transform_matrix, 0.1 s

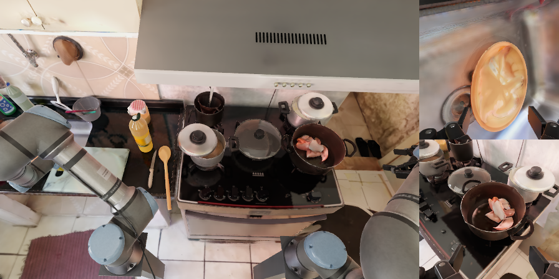R 281 -602 334, 50 50 -70, 70 -71 0, 88. L 482 947 -22, 26 58 -77, 25 73 63, 80. Camera -138 37 1062, 55 -1 -83, 2 -100 2
right matrix: 0.500 0.705 0.504 0.281 0.495 -0.710 0.502 -0.602 0.711 -0.001 -0.703 0.334; gripper: 0.088
left matrix: -0.931 0.254 0.263 0.482 0.363 0.730 0.580 0.947 -0.045 0.635 -0.771 -0.022; gripper: 0.080

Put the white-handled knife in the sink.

right matrix: 0.499 0.705 0.503 0.281 0.495 -0.709 0.502 -0.602 0.711 -0.001 -0.703 0.334
left matrix: -0.931 0.254 0.263 0.477 0.363 0.730 0.580 0.939 -0.045 0.635 -0.771 -0.001; gripper: 0.079
